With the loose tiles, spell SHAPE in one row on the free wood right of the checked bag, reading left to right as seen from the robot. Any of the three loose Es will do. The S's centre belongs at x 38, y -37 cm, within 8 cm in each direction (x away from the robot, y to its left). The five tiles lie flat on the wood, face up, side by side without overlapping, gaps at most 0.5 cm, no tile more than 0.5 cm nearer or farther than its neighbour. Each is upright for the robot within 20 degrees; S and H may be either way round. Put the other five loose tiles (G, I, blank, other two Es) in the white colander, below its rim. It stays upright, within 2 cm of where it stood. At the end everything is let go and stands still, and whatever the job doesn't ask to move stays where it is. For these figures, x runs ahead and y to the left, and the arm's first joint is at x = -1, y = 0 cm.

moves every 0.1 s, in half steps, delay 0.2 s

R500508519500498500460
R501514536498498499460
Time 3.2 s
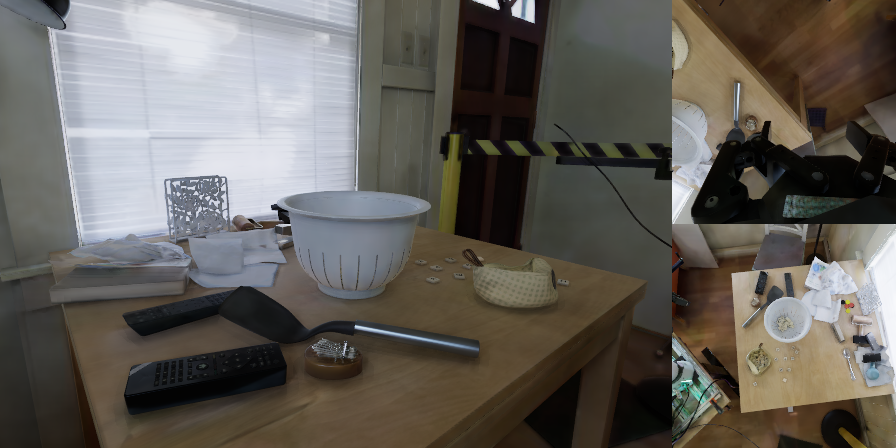C513 R565488307475597507501507400088e699410320

R498524563499496497460
R495530585499492497460
R494524577500492500470
R491528580502492501480
R491530584502492501489
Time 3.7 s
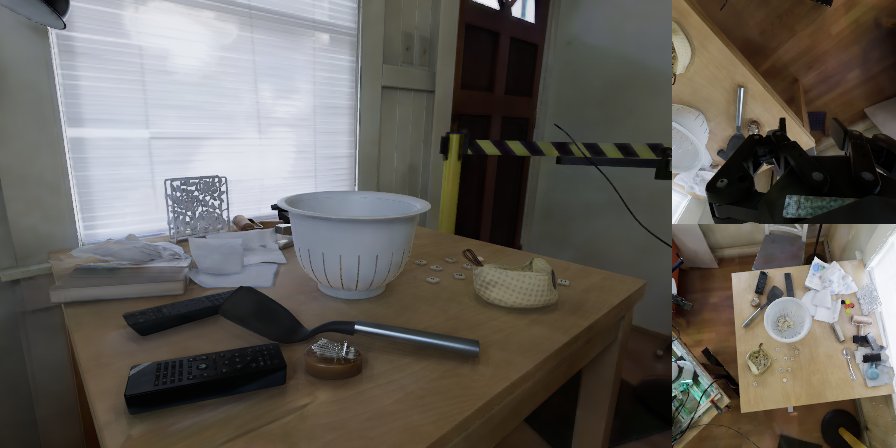C513 R566492315478597505502505400046e698409321

R492532590503492499500
R492534597503490499500
R491536599503490499500
R490538601503490499500
R493528578503490499500
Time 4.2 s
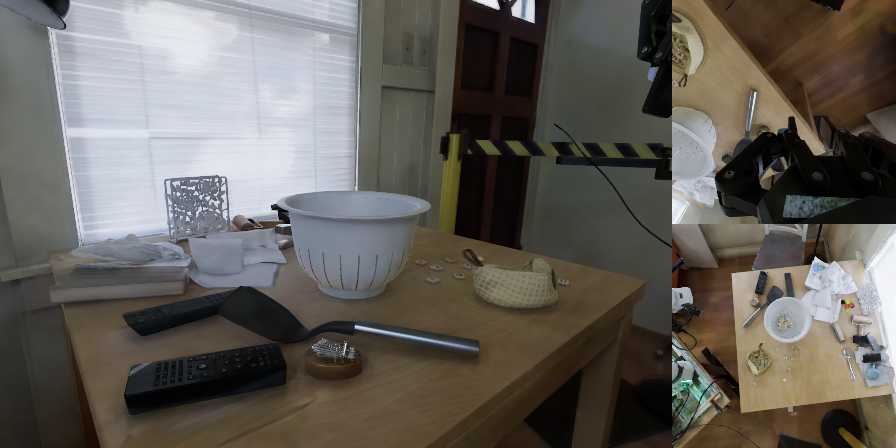C513 R565498330479598503506504400035e696408320

R493530578504490498500
R492530583504490498500
R492534594504490498500
R491528580503490499500
R492530583504490498500
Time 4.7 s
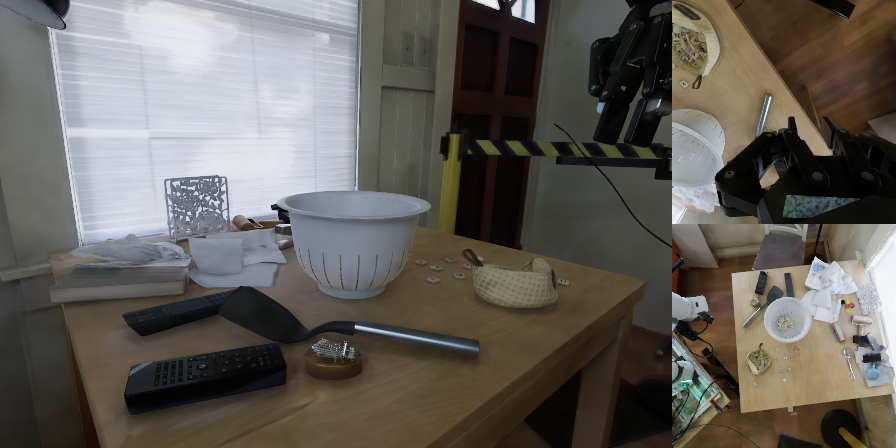C513 R565504344481598502511504401035e690404321

R489530588504490498500
R490532598504488498500
R488526585504490498500
R487528587503490495500
R487530591505488496500
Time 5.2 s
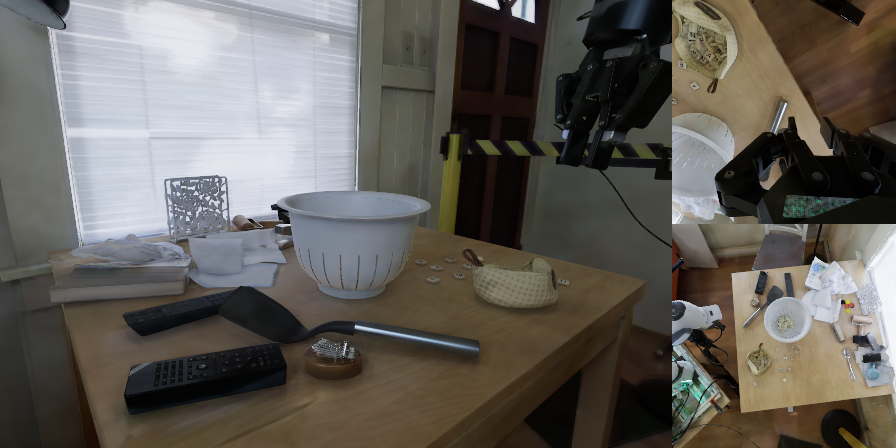C513 R566510357482598500515503401035e681400323

R487534601505488496500
R489528588505490496500
R489530591505490496500
R490532593505488496500
R489536602505488496500
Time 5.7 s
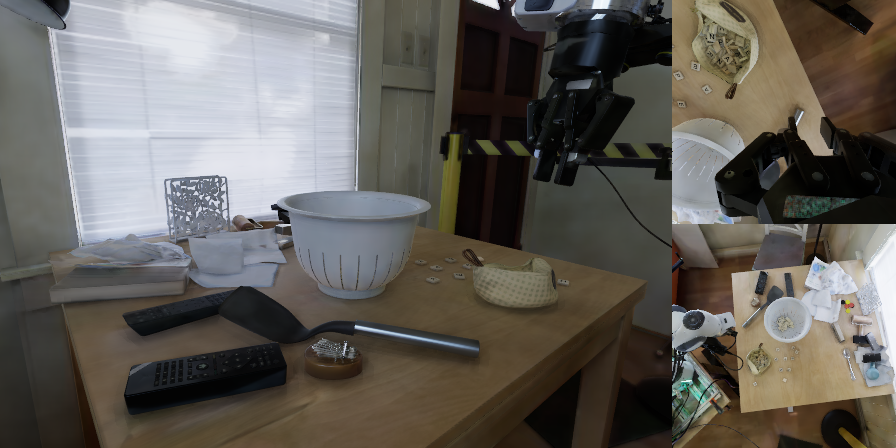C513 R565516370485599499520502402035e671396328

R492530587505490496500
R489532591505490496500
R487534591505488496500
R487538598503488495500
R484530580502490497500
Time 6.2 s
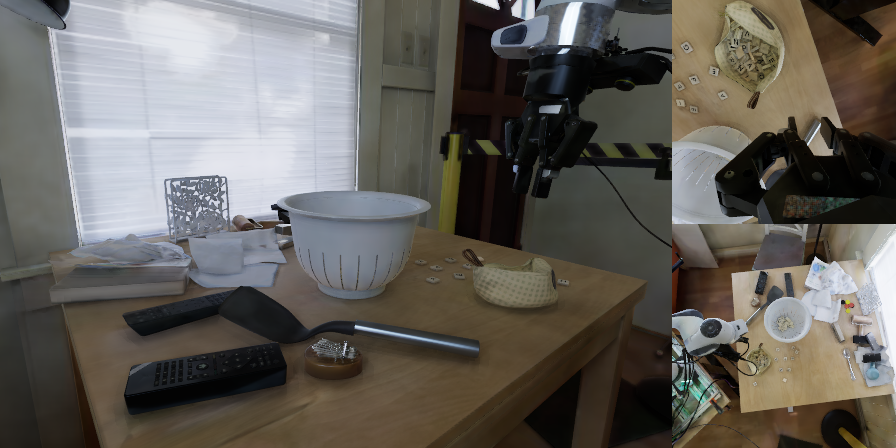C513 R566522384488599500526503403035e659395333

R481534581502490497500
R479536584502490497500
R481540592501488498500
R483532579503490499500
R484536585504490498500
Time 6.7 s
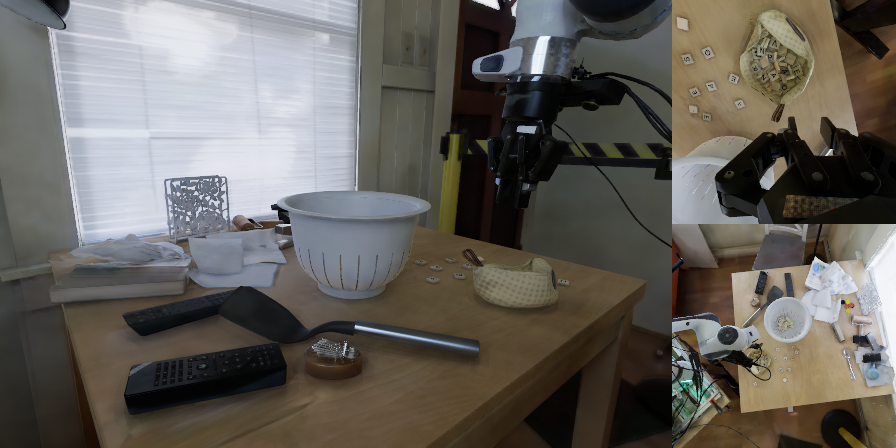C513 R566528398491600498531501405035e646395338

R483538586504490498500
R483540596504490498500
R485534583504492498500
R486538588505492496500
R488540592505490496500
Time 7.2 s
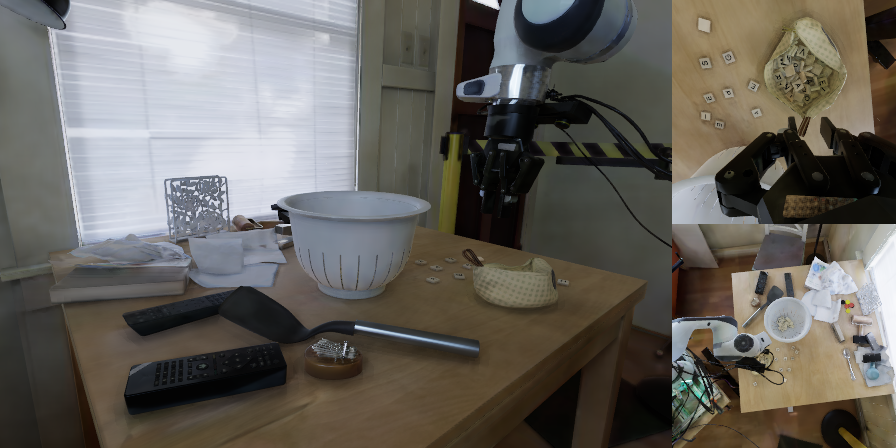C513 R565535411493600498536501407035e631398343

R490544601504490498500
R491536584502492497500
R489538583502492497500
R487542584501492498500
R485544590499490497500
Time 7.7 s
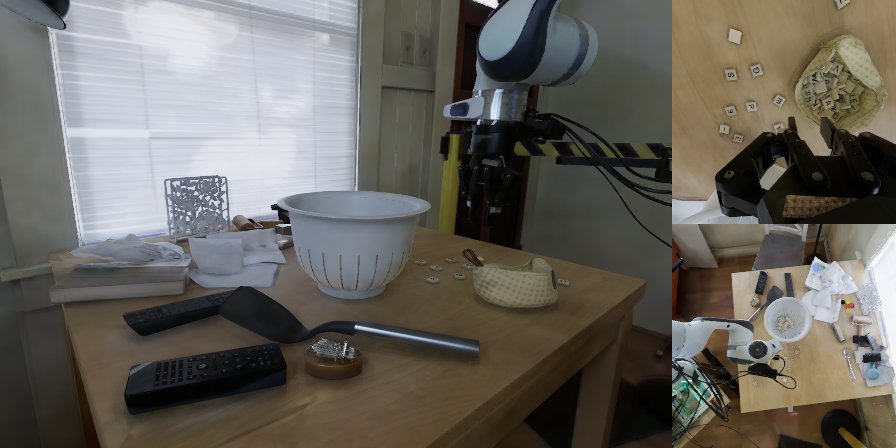C513 R566542425496600500540502408035e618404348

R487538575498492499500
R486540577498492496500
R485544578497492498500
R485546583497492498500
R485550586498492499500
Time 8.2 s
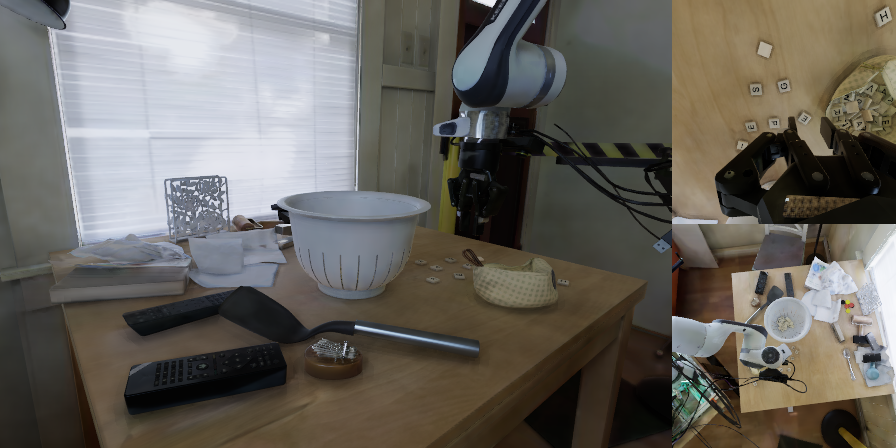C513 R565550438498600501544502410035e609412356

R486550581498494499500
R484544573497494501500
R484532554496494500500
R484526544496496502500
R483522537496496502500
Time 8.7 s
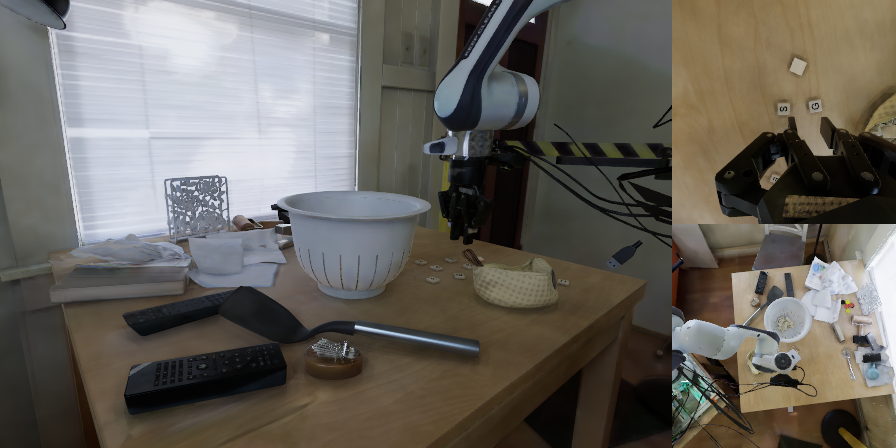C513 R566558451501600502547501412035e603421364

R484520532496496502500
R486518529
R488514526
R489510521
R489510514
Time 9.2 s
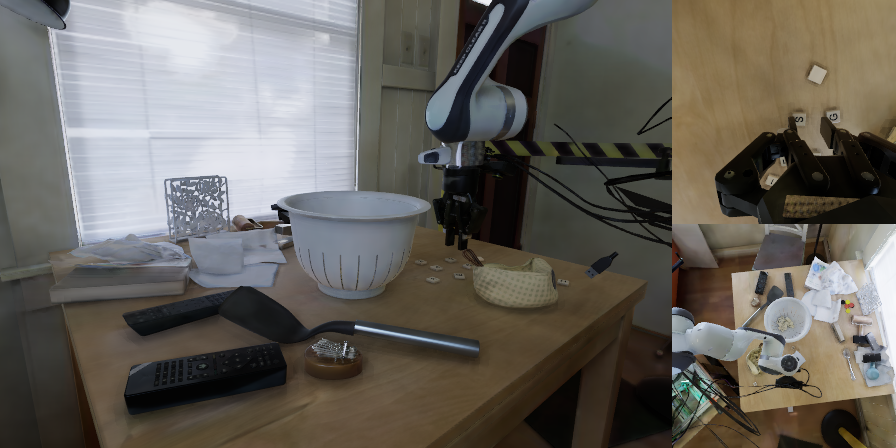C513 R565562456502600502548500412035e601426368

R489512510495498504500
R488516507495498504500
R488510507
R488506507
R488500507
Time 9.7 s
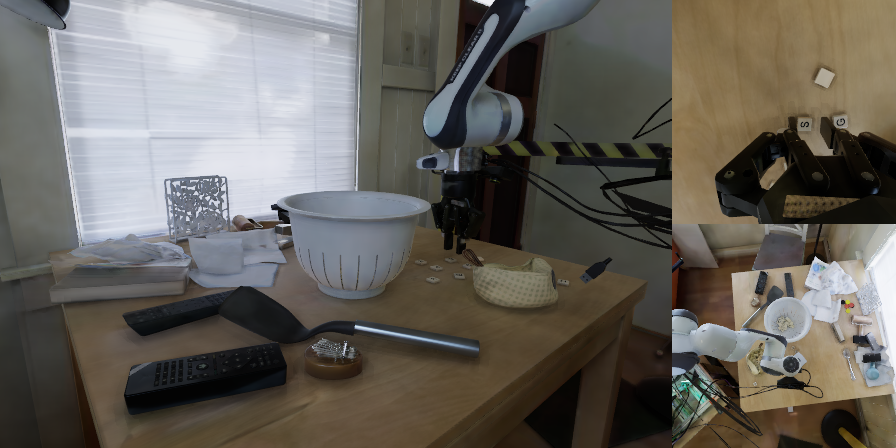C513 R565565457502600501548500412035e600428370

R490498505
R490496505
R490496505
R492496505
R495498504
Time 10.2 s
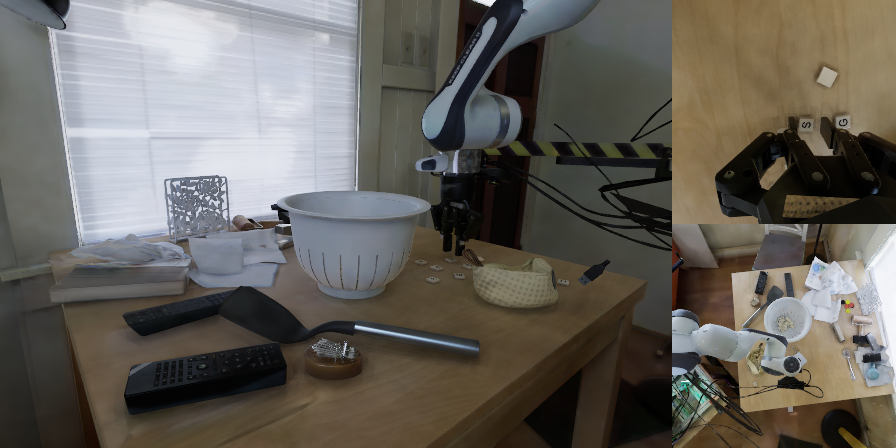C513 R564565457501600500549500413035e600429370

hold
hold
hold
hold
hold
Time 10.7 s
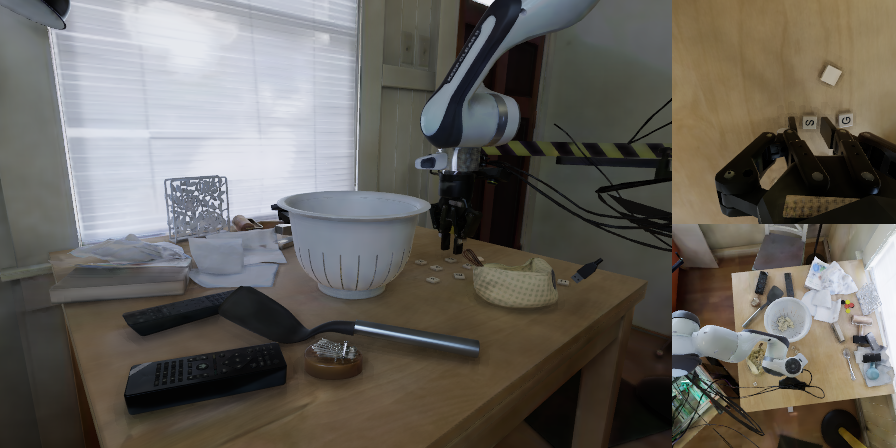C513 R563565458500600499549499413035e600429371

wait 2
R499506497
R497514493
R497520491
R495526492
R498524496
R499520502
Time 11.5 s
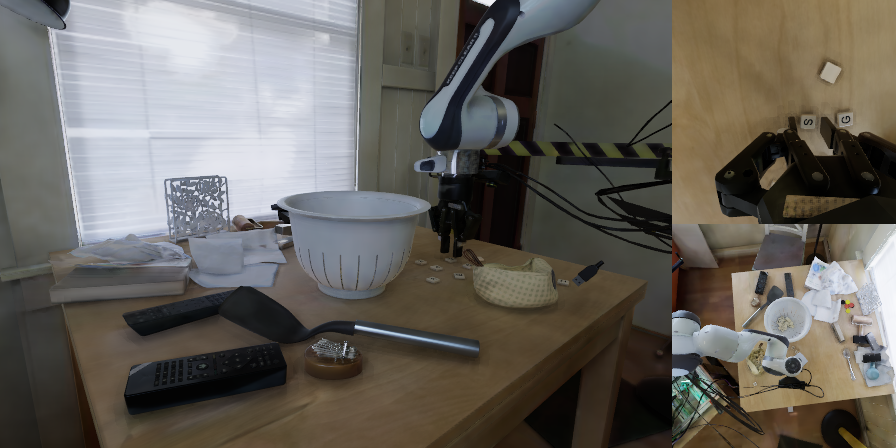C513 R563567456500600498549498413035e599430371

R500514504
R500508507506502502500
R499506509506500502500
R499504509506500502500
R499504509506500502500
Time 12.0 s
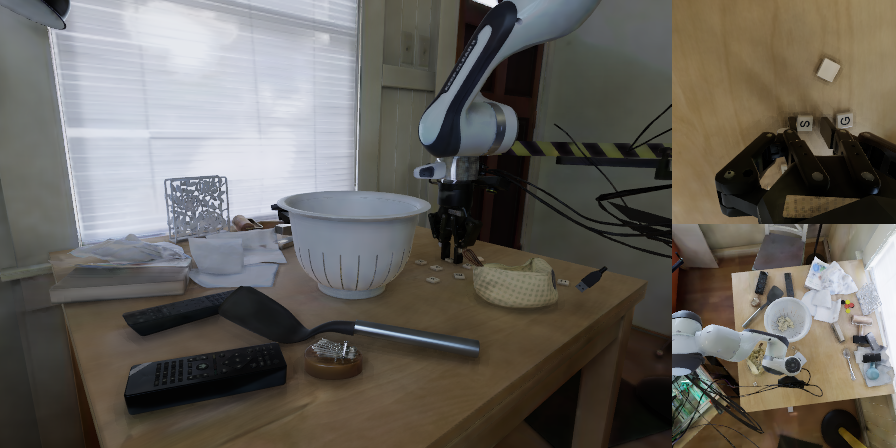C513 R563570455501600497549497413035e599431372

R499504509506500502500
R499504509506500502500
R501504506
hold
R503502499
R504502498502500501465
R505500496500500500465
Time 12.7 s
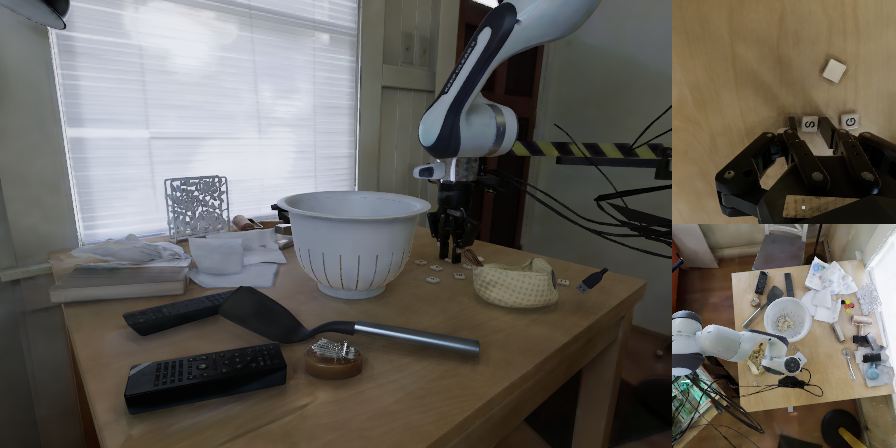C513 R563570457500600500549500413035e599431372

R504502493500500500468
R505496492498500499478
R505488492498500499483
R505480492498500499483
R505466492498500499483
